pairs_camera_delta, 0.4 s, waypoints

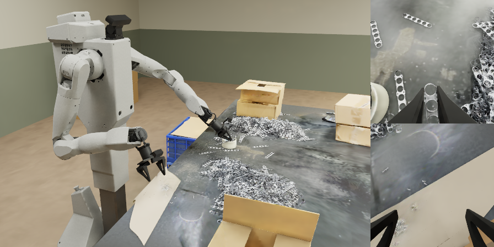R -137 249 1560, 42 89 -14, -73 24 -64, 89. L 276 94 2023, 72 69 7, -21 31 -93, 17. Base. Camera 893, 0 -94 -34

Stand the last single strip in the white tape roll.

R: position x=+0 y=+0 z=+0 rotation rx=+0.0 ry=-0.1 rz=+0.0 grip=+1 | L: position x=+17 y=-67 z=+12 rotation rx=-5.6 ry=+12.6 rz=-15.9 grip=-4 | base forward=+0 left=+0 turn_left=+0.0
